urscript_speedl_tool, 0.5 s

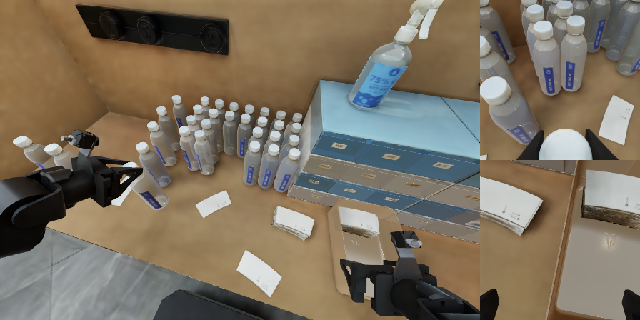R 287 425 50, 1 82 57, 100 0 -2, 94. L -246 334 234, 44 51 74, 86 0 -51, 31. Base. Camera 571, 2 78 62, 100 -3 0

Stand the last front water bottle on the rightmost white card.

speedl(in_tool([0.000, 0.000, 0.000, 0.00, 0.00, 0.00]), a=5) # right
rq_move(14) # right
speedl(in_tool([-0.020, -0.137, -0.007, 0.10, 0.00, -0.08]), a=5) # left
rq_move(224) # left
set_base([0.000, 0.000, 0.000])
